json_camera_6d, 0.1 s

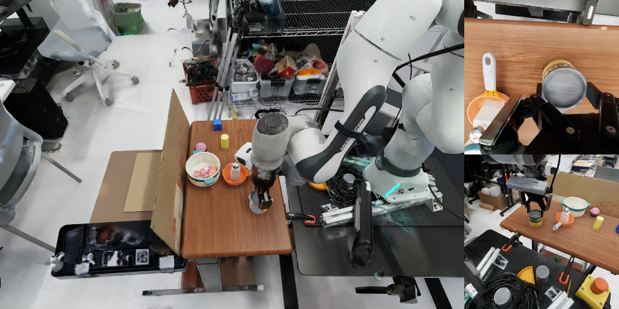R 92 142 867, 0 62 78, 13 78 -62, 66. Camera 824, 0 -63 -78
{"arm": {"position": [0.092, 0.142, 0.867], "rotation": [0.992, -0.096, 0.081, 0.125, 0.775, -0.619], "gripper": 0.066}}

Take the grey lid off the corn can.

{"arm": {"position": [0.070, 0.118, 0.840], "rotation": [0.992, -0.098, 0.078, 0.125, 0.775, -0.619], "gripper": 0.026}}
